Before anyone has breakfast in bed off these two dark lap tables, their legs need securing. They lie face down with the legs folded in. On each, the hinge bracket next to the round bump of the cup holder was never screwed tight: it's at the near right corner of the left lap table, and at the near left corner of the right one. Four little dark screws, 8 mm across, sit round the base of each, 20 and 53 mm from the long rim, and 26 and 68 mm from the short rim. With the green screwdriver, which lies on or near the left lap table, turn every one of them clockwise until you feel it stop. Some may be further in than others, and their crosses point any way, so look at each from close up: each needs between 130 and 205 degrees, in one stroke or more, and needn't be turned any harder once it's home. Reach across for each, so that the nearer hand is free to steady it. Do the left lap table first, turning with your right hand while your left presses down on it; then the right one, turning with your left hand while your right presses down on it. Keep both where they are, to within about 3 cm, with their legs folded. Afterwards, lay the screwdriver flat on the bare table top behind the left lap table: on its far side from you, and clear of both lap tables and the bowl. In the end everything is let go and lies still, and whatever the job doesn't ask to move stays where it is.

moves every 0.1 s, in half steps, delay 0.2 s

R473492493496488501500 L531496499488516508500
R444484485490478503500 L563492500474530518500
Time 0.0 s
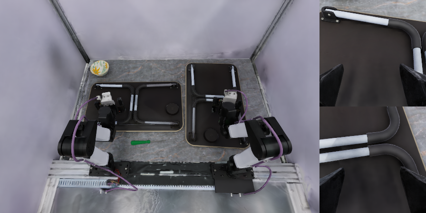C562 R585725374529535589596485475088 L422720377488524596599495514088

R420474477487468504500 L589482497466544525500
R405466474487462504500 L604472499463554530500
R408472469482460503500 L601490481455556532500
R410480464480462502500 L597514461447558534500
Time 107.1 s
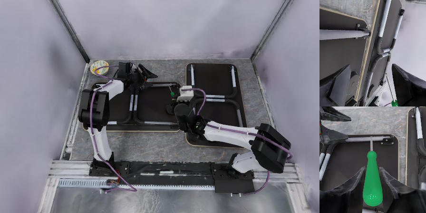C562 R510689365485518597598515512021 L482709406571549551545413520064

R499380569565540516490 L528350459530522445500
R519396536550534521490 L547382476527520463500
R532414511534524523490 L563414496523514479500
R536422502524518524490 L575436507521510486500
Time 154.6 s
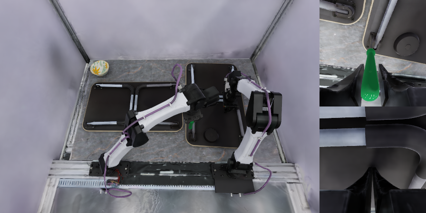C562 R587735367500600508600501491000 L527698335502597525598493520022

R500536500 L510508499503562503490
R500536500 L508512500503566503490
R500536500 L506512498503566503490
R500536500 L508512500503568503490
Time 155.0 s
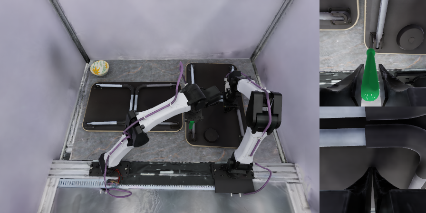C562 R587735367500600508600501491000 L528698336506596526600494497022

R500538500 L508512500503568503490
R500538500 L506512498503568503490
R500538500 L503512497504568505490
R500538500 L503514497504568505490
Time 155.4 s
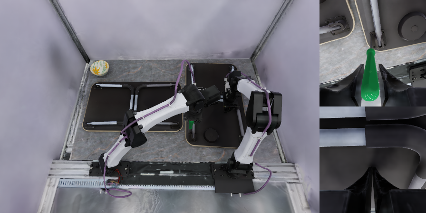C562 R587735367500600508600501491000 L529698336513596524595495469022

R500538500 L503512497502568506490
R500538500 L503514497502568506490
R500538500 L501514496502568506490
R500538500 L501516496502568506490
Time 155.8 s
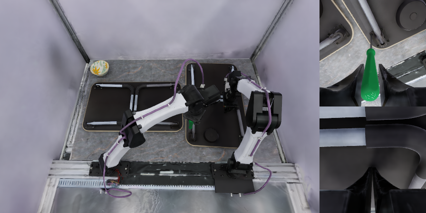C562 R587735367500600508600501491000 L530698336520596521582495443022

R500538500 L501518496501568504490
R500538500 L500518494501570504490
R500538500 L500516494501570504490
R500538500 L500518494502570506490
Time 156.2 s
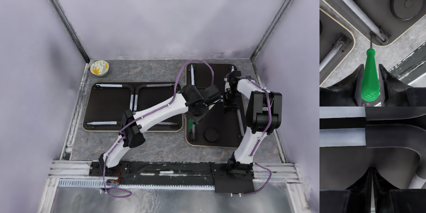C562 R587735367500600508600501491000 L531698336525596516563497422022

R500538500 L500516494502568506490
R500538500 L500516494502568506490
R500538500 L500518494502568506490
R500538500 L501518496502568506490
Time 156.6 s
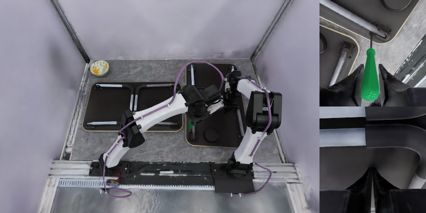C562 R587735367500600508600501491000 L532698335528596510540498409022

R500538500 L501520496502568506490
R500538500 L501520496502568506490
R500538500 L499520496502568506490
R500538500 L499520496502568506490
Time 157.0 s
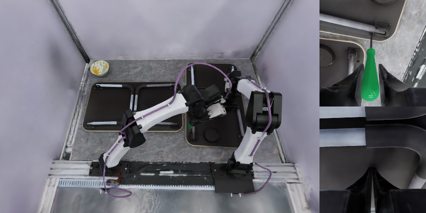C562 R587735367500600508600501491000 L532698334529596502509499400022

R500538500 L498522494502568506490
R500536500 L499520496502568506490
R500536500 L499520496502568506490
R500536500 L500500500500500500490
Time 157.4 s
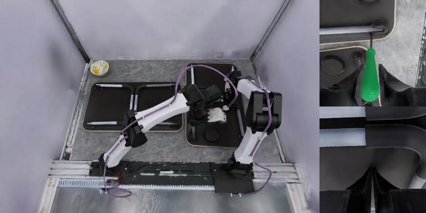C562 R587735367500600508600501491000 L533698334529596495484500401022

R500536500 L500500500500500500490
R500536500 L498500501500494500490
R500536500
R500536500
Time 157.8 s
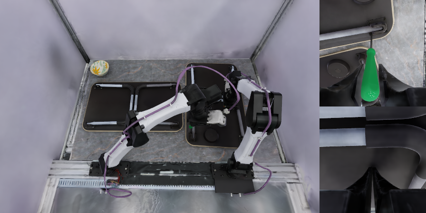C562 R587735367500600508600501491000 L533698333528596492472500404022

R500536500 L500486500502494499490
R500536500 L499472498502488499490
R500536500 L499460498504484499490
R500536500 L493448498505482496490
R499536498 L488440495504458493490
R499536498 L485430492502432491490
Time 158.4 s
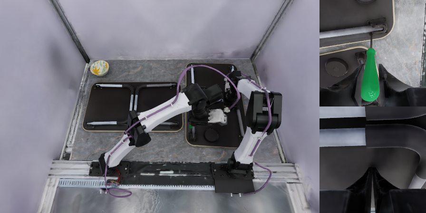C562 R587735368500600508600501491000 L533698334527596493477499403022

R499538498 L483424490499396490490
R499538498 L477416486499368488490
R499538498 L474414481497350484490
R499536498 L477414478498340480490
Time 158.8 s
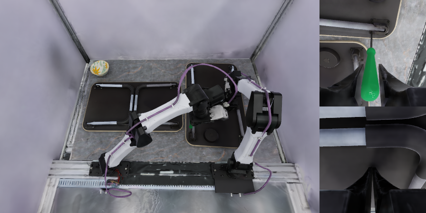C562 R586735368500600508600501491000 L532697334524597502508501400022

R499536498 L483416478500336473490
R499536498 L481424478500334471490
R499536498 L477438478498332471490
R499536498 L472448477497332470490
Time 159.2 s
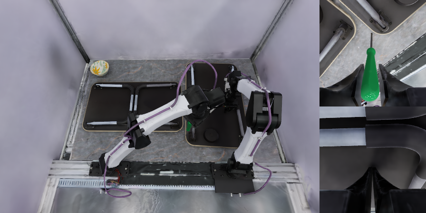C562 R586735368500600508600501491000 L528694331515598516564502423022

R499536498 L468454476495332468490
R499538498 L468456476494332466490
R499536498 L483454486499376469490
R499536498 L494456493503420474490
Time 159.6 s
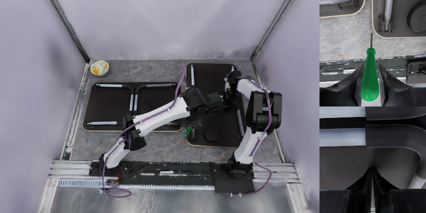C562 R586735368500600508600501491000 L523694326501597523600500500022

R499536498 L503464497505458480490
R499536498 L501470498504478486490
R499536498 L506472498503488489490
R499538498 L512474499505494488490
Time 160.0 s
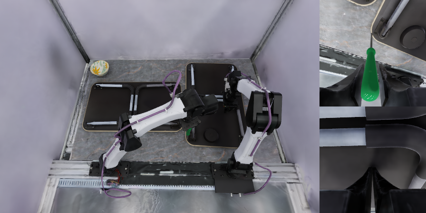C562 R586735368500600508600501491000 L522694325496597523592494539022

R499538498 L515482500504496491490
R499538498 L519488501504498493490
R499538498 L521494502502498493490
R499536498 L523498502503498495490
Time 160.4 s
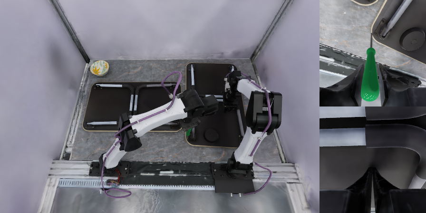C562 R586735368500600508600501491000 L522694325496597522591494542022

R499536498 L519492501502498493490
R499536498 L515484500504498491490
R499536498 L510476499504498491490
R499536498 L510474499504498491490
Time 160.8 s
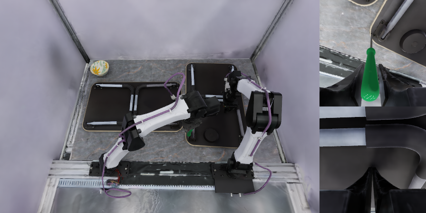C562 R586735368500600508600501491000 L524698325494597522590496542022

R499536498 L510474499504498491490
R499536498 L510472499504500491490
R499536498 L508476500504500491490
R499536498 L504482499503500495490
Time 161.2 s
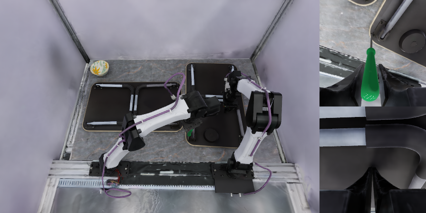C562 R586735368500600508600501491000 L524697325494597522590496543022

R499536498 L499488498
R499536498 L498488501
R499536498 L498490501
R499536498 L496490501
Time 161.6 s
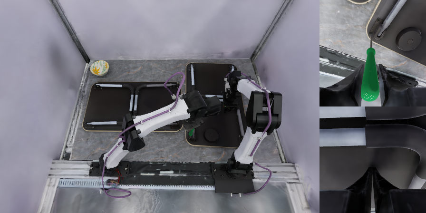C562 R586735368500600508600501491000 L526696325497597523590493543022

R499538498 L496490501
R499538498 L498492501
R499538498 L498492499
R499538498 L498492499
R499536498 L498492499
R499536498 L498492499
R499536498 L498496501
R499536498
R499536498
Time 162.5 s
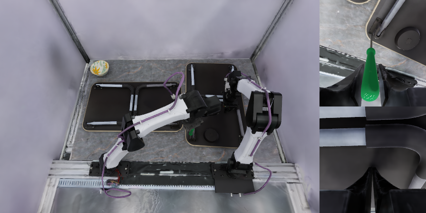C562 R586735368500600508600501491000 L526695325498597524590492543022

R499536498
R499536498 L499504496
R499536498 L502508491499502502490
R499536498 L502512493
R499538498 L502516493
R499538498 L501522496497502505490
R499538498 L501528498496500507490
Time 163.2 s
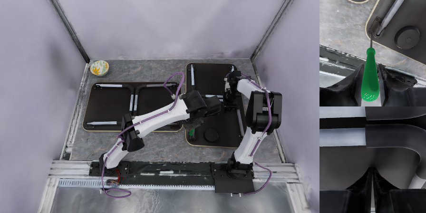C562 R586735368500600508600501491000 L526694325498597524590492542022

R499536498 L504532499496500507490
R499536498 L503532497496500507490
R499536498 L501532498496500507490
R499536498 L502532499496500507490
R499536498 L502532499496500507490
R499536498 L503532497496500507490
R499536498 L503532497496500507490
R499536498 L501530498496500507490
R499536498 L502530499496500507490
R499536498 L501526498498500507490
R499536498 L501516498
R499536498 L499506498
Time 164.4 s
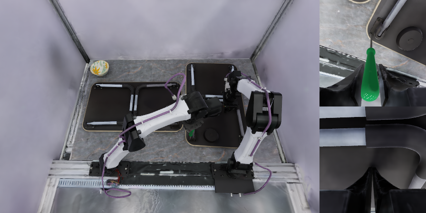C562 R586735368500600508600501491000 L526697324496597523590494542022

R499538498 L499506498
R499538498 L499506498
R499538498 L499506498
R499538498 L499506498
R499538498 L500506500
R499536498 L500504500
R499536498
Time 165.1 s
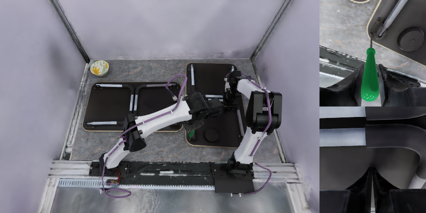C562 R586735368500600508600501491000 L526698324495597523590495542022

R499536498
R499536498
R499536498 L499502502
R499536498
R499536498
R499536498
R499536498 L501504502500504500490
R499538498 L501504502501508502490
R499538498 L502506501501518502490
R499538498 L505506503501528504490
R499538498 L507506502502542506490
R499536498 L509506502504552505490
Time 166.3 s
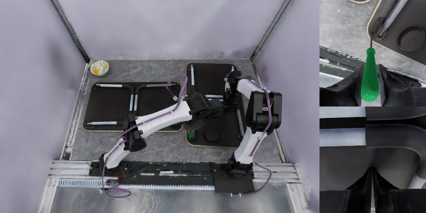C562 R586735368500600508600501491000 L526698324495597523591495541022

R499536498 L509508502504560505490
R499536498 L508510500504564505490
R499536498 L506510500505566503490
R499536498 L504508501505566503490
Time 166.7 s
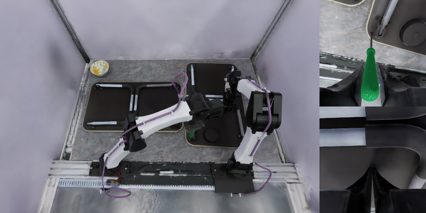C562 R586735368500600508600501491000 L527698324499597525597496522022

R499536498 L504508501503550503490
R499536498 L502506501501534504490
R499536498 L501508502499520504490
R499536498 L501508502499514502490
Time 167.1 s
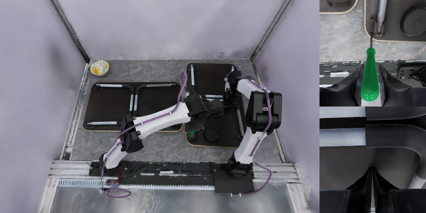C562 R586735368500600508600501491000 L528698324505596526600496497022

R499536498 L500500500500500500490
R499536498
R499536498
R499536498
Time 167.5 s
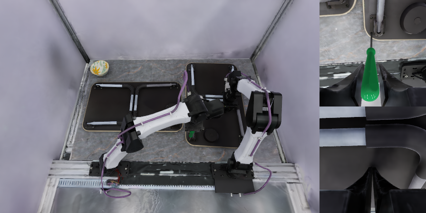C562 R586735368500600508600501491000 L528698324506596526600496493022

R499538498
R499538498
R499538498
R499538498
R499536498
R499536498
R499536498
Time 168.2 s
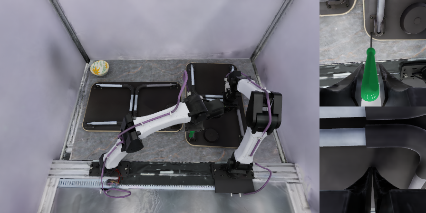C562 R586735368500600508600501491000 L528698324506596526600496494022

R499536498
R499536498 L500500500500518500490
R499536498 L502502499502534501490
R499536498 L504502499502548501490
R499536498 L504502499502556501490
R499536498 L504502499502562501490
R499538498 L504502499502564501490
R499538498 L504502499502566501490
